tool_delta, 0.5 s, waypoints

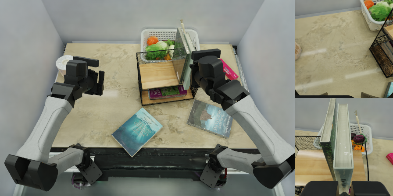R 194 644 457, -12 52 85, 99 0 14, 0. L -227 718 450, 16 69 71, 98 0 -22, 61. Camera 939, 0 87 49, 100 -1 0

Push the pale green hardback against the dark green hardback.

R521497533502501499500 L501500500500500500499
